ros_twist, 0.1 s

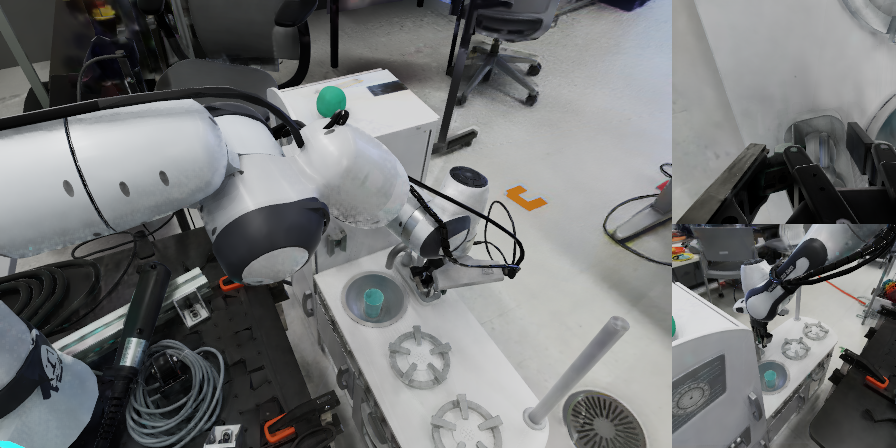R 705 115 60, -1 0 -100, -98 18 1, 36. Camera 281 -330 874, 26 65 -72, 93 -37 0

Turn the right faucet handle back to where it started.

twist: {linear: {x: -0.008, y: 0.000, z: 0.073}, angular: {x: -0.03, y: 0.03, z: -0.01}}
gripper: {position: 0.048}
